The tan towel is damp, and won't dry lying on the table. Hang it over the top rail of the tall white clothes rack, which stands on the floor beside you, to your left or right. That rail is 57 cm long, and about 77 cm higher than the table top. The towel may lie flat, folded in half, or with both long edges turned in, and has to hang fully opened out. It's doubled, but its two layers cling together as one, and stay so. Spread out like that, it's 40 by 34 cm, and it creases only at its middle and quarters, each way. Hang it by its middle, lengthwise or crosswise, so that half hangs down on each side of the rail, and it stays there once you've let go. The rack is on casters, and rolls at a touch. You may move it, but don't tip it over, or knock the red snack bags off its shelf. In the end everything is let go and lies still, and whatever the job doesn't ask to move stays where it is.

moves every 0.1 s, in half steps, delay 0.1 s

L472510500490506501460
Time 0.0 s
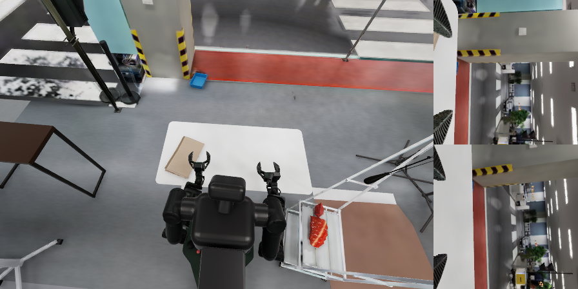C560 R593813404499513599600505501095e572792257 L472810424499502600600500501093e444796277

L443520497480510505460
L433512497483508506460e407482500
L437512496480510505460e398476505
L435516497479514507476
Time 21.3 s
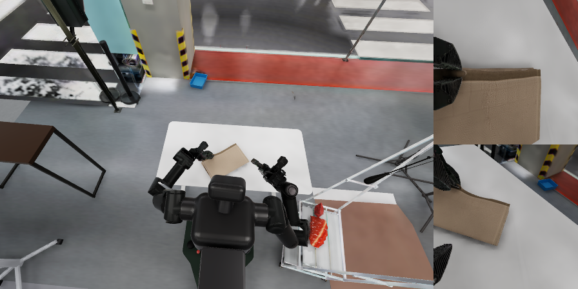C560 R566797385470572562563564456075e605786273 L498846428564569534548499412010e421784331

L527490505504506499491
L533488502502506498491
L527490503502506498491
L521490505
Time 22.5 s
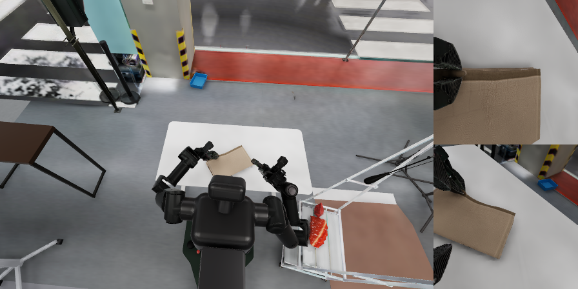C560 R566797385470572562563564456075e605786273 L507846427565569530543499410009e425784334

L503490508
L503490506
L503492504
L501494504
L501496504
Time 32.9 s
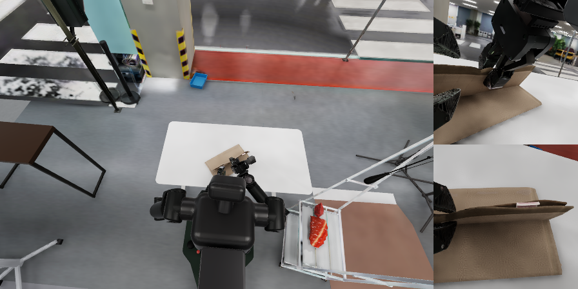C560 R531839411483580558539559430013e589794302 L517831391539526588515593466046e419791308

L455472466
L460478469
L451468468
L437452468
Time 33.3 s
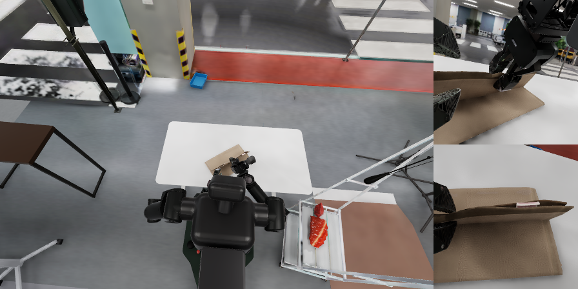C560 R531839411483580558539559430013e589794302 L508825385539526588515593466046e410785304

L425442466
L425438468
L455462480
L485488492
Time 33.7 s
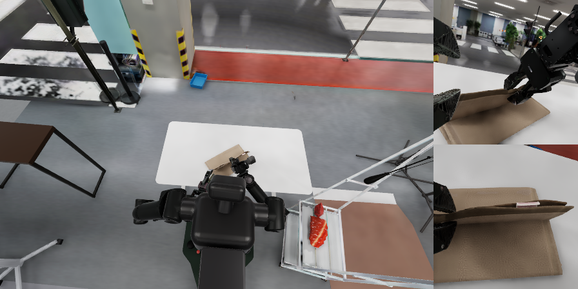C560 R531840411483580558539559430013e589794302 L496814380539526588515593466046e398776301

hold
hold
hold
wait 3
R500474500504500501490 L476500515494496487500
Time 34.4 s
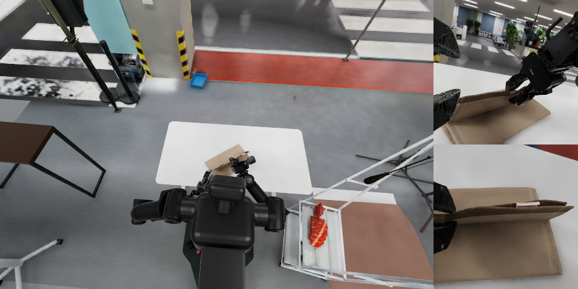C560 R531840411483580558539559430013e589794301 L495814380539526588515593466046e396772301

R503444504508500503490 L452498531490492473500
R506420515517504508490 L433484545492488471500
R512412527526506511490 L435486543492488471500
R509442519519504508490 L459488528498494482500
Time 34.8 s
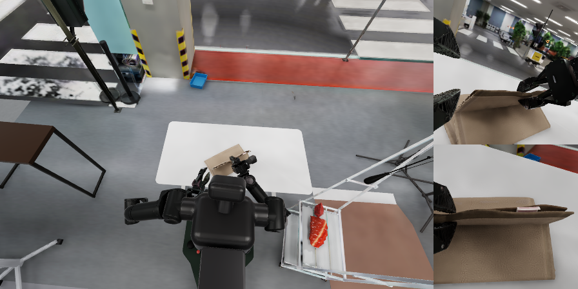C560 R531828412480573565535567435012e590794299 L485813386539525589538583460046e389762301

R509442519521504509490 L457494528498494484500
R509426525530506514490 L451498529493492477500
R513438520524506511490 L457496528496494484500
R513442519521506509490 L457496528494494483500
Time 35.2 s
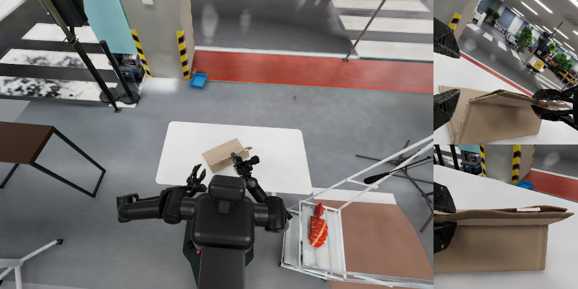C560 R532818415477561576528578444012e592794295 L477812391539524589552575458046e384753303

R511424525530508512490 L450496531491492475500
R511438521524506511490 L455498528496492484500
R515440518524506511490 L463498525496494486500
R521424523530508512490e493504475 L461496525493492477500
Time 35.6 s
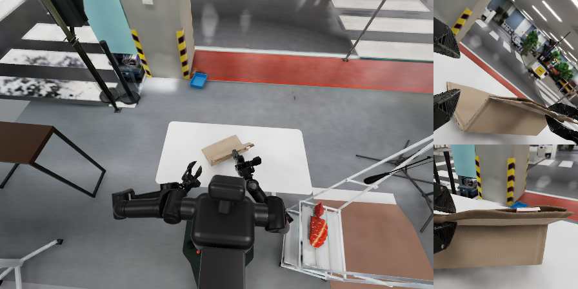C560 R534807419476546586519589458012e592794291 L470811396538523590565563457046e382747305

R520440515521506507490e491504481 L465496523496494484500
R528444512519510506490 L472498518496494488500
R541432517523514507490 L476494519494494485500
R538438513519512508490 L478494519496496486500
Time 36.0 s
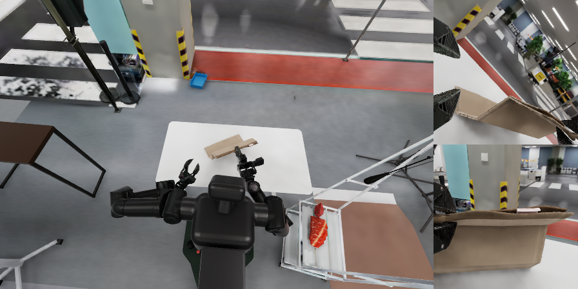C560 R539797421481534592513594468012e591794287 L464810400537522591573554458046e381744306

R546444510517512504490 L486494514496496488500
R558440510517516504490 L488496514494496489500
R564438512517518504490 L490492513496496486500
R564438510516518502490 L488492516496496486500
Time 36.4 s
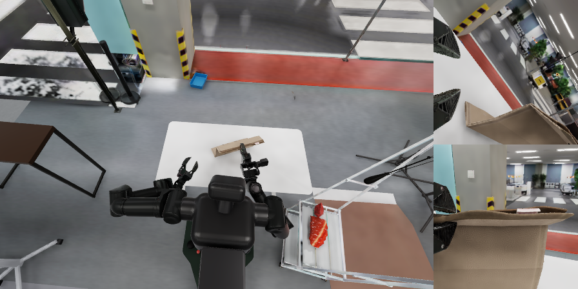C560 R548790422488527596508596474012e591794285 L462809402536521591578546458046e381742306

R564438508516518502490 L488494514496496488500
R566438507518518502490 L488492514496496488500
R541456507512512502490 L493496509497498492500
R543456504512512502490 L493496509497498492500
